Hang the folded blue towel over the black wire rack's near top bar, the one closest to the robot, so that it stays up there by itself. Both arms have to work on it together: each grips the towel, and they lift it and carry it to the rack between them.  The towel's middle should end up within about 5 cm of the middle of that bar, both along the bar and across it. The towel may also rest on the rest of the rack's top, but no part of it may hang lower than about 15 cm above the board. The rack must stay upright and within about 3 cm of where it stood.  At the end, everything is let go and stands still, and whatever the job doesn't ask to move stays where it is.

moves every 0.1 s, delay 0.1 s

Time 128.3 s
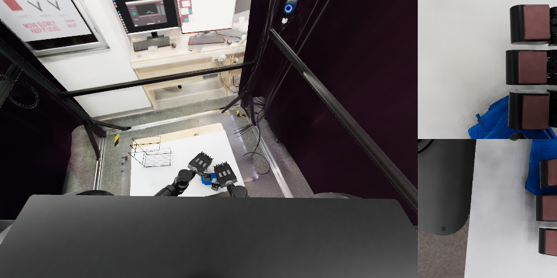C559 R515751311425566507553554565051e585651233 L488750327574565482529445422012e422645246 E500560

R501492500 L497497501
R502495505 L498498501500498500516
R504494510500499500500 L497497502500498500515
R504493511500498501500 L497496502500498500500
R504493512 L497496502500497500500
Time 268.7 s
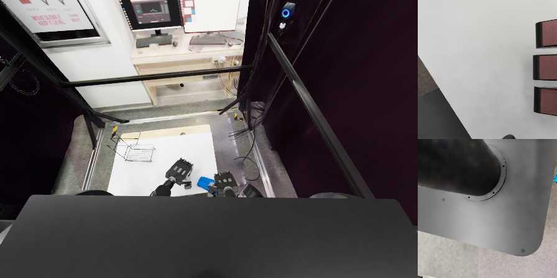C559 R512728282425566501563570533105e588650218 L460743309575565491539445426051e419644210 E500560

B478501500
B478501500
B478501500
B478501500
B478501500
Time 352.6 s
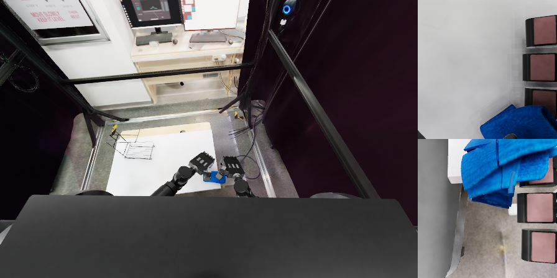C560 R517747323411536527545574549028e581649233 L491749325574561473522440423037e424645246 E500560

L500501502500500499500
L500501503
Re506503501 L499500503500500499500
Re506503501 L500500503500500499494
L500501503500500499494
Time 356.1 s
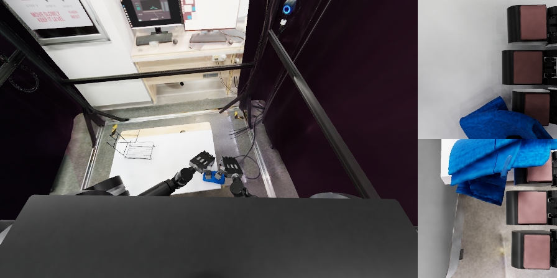C560 R515751324411536527545575549013e582649240 L495752327581552474518436426009e415647258 E500560

R500502501 L501502500
R499502500 L501502500
R499502500500500500488 L500502501501500500493
R499502500500500500488 L500503501500500500493
L500503500
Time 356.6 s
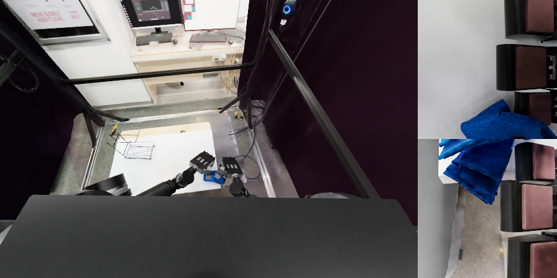C560 R515752324411536527545574549000e581649242 L495753327581552474518436425000e415646260 E500560

hold
hold
hold
hold
hold
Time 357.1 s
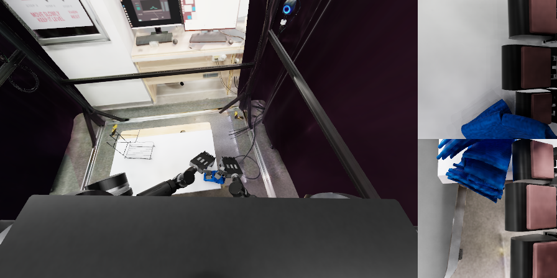C560 R515752324411536527545574549000e581649242 L495753327581553474518436425000e416646261 E500560

hold
hold
hold
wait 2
R500485503501500499500 L499485502503499498500
R499471505503499499500 L498469504505499497500
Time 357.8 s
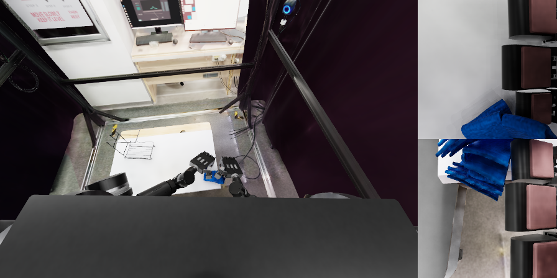C560 R515751325411537527546574550000e581649241 L496752327581553474517437424000e416646259 E500560

R499467505504501501500 L494466506503497495500
R499467506504501501500 L495467506502498495500
R498467507504501501500 L495469507503499496500
R498467507505501500500 L495468507503499497500
R496466507505501501500e502500487 L494467508504500497500
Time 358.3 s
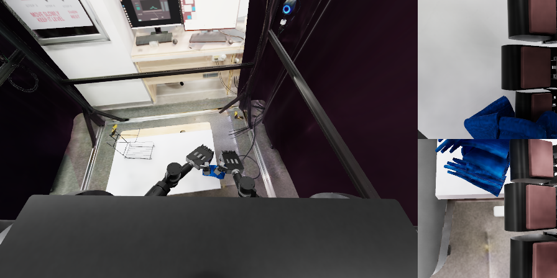C560 R514733329411535530546569556000e583649228 L494733331584549479513442420000e419647240 E500560

R496466509505501501500e502500490 L495467509504500497500
R496467510505500500500 L495468510504500497500
R495467510505501500500 L496467511504501497500
R497480506 L497482507
R499496500 L499497501
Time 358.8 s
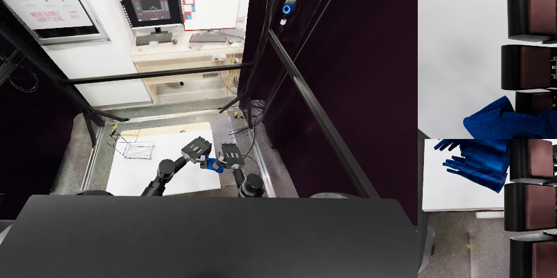C560 R512715333412532534547563562000e581648222 L492715337587546481509447416000e422646233 E500560

hold
hold
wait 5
R497486505502500500500 L497486506501500499500
R495471510504500500500 L495471511503500497500
R494466511504500500500 L494466513504500497500
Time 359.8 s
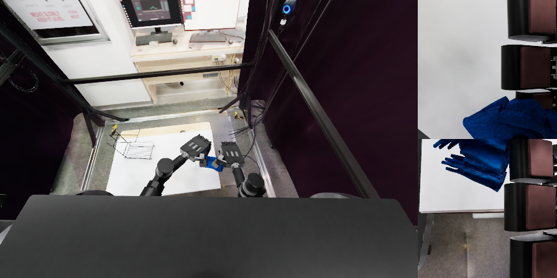C560 R511710335412532535547561563000e580648221 L491710338588544482508448415000e423646233 E500560

R494466511504501500500 L494466513504501497500
R493465512505502501500e503503505 L495466514504501497500e491504503
R493466512505501501500e508506509 L494467514504500498500e490505505
R494466513506500500500 L493467514505501498500
R494466513505501500500 L494466514504501497500
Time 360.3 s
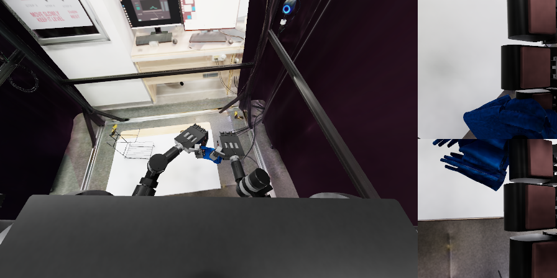C560 R508691341413529539548555568000e577647222 L488691345590540484504454411000e421647234 E500560

R493466513505501499500 L494466515504501497500
R493465514505501500500e502503515 L494466515504501497500
R496480508e507505514 L496482509
R499496502 L499496503e492503503
Le492503502
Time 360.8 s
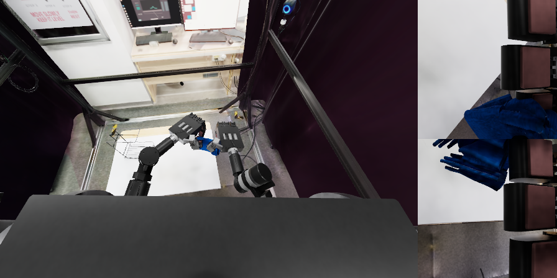C560 R505677347413526542550550571000e576647226 L486677351592537484501459409000e419647237 E500560

hold
hold
hold
hold
hold
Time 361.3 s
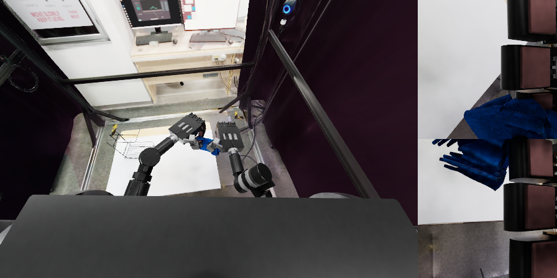C560 R505677347413526542550550571000e576647226 L486677351592537484501459409000e417648238 E500560

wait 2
B501505501
B501510502
B502515503
B503519503
B503521504
B504522504
B504522505
B504522505
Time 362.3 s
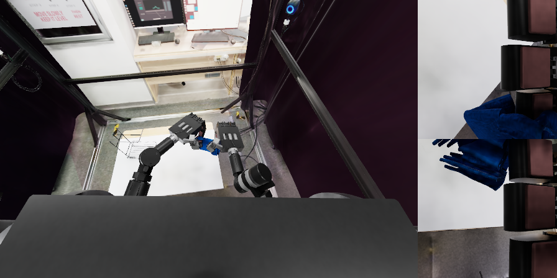C559 R505677350414526543550550571000e576647228 L486677354591537484501459409000e417648241 E500560

B505522505
B505522505
B505522504
B504522505
B504522505
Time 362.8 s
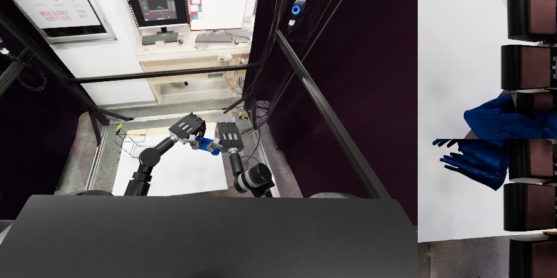C560 R506676351413526542549550571000e578646231 L486676356592537485502459409000e419647242 E500560

B504522505
B504522505
B505522505
B505522505
B505522504
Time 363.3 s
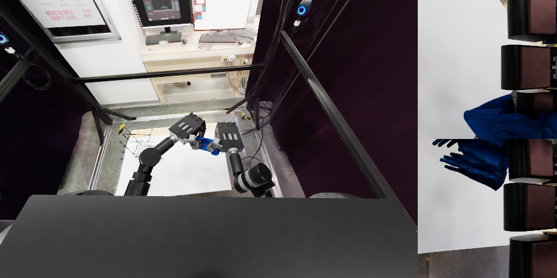C560 R503674348413526542550550571000e574644226 L484674352592537484501459409000e415645239 E500560

B505522504
B504522504
B504522505
B504522505
B504522505
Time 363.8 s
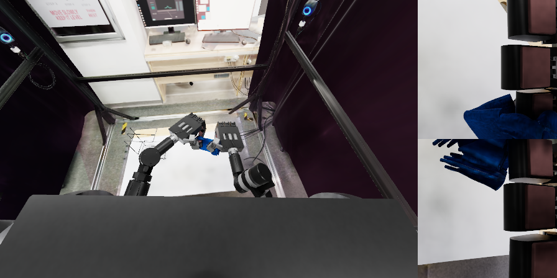C560 R502674348414526543550550571000e572644226 L483674353591537483500459409000e414645240 E500560

B505522505
B505522505
B505522505
B505522504
B504522504
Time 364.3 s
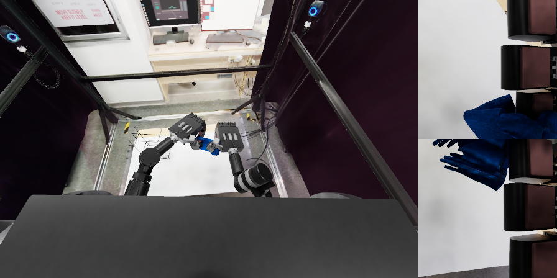C559 R504676348414526543550550571000e574646226 L485676353591537484500459409000e416647239 E500560

B504522505
B504522505
B505522505
B505522505
B505522505
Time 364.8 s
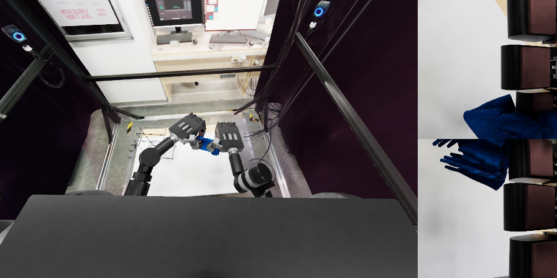C560 R501676347413526543550550571000e572647225 L481677351591537484501459409000e413647238 E500560

B505522505
B504522504
B504522504
B504522505
B505522505
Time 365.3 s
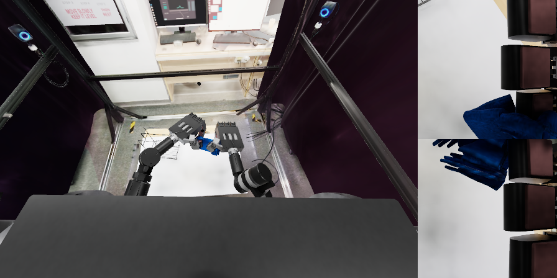C560 R505678347414526544551550570000e574648225 L486678352591537483500459409000e416649239 E500560

B505522505
B505522505
B505522505
B504522504
B504522505
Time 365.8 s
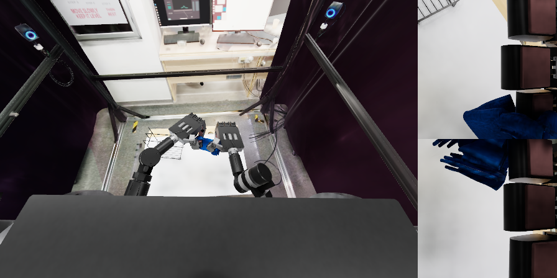C559 R506680350413526542550550571000e577650229 L487680354592537484501459409000e418650241 E500560

B504522504
B505522504
B505522505
B505522505
B505522505
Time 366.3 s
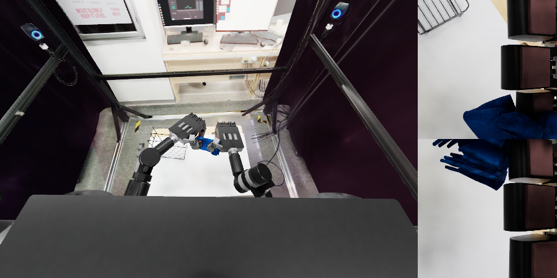C560 R509680347413526541549550572000e582650227 L490680351592537485502459409000e423651237 E500560

B505522505
B504522505
B504522505
B504522504
B505522505
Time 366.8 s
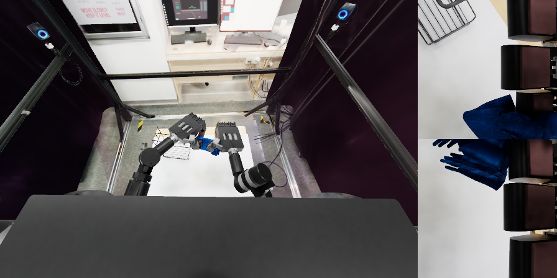C560 R507677349413526542549550571000e579647229 L487677354592537485502459409000e420648240 E500560

B505522505
B505522505
B505522505
B505522504
B505522504
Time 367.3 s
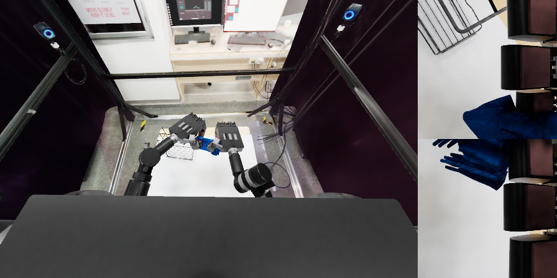C560 R500678344413526543550550571000e570648223 L480678349591537484501459409000e411649236 E500560

B504522504
B504522505
B504522505
B505521505
B505521505
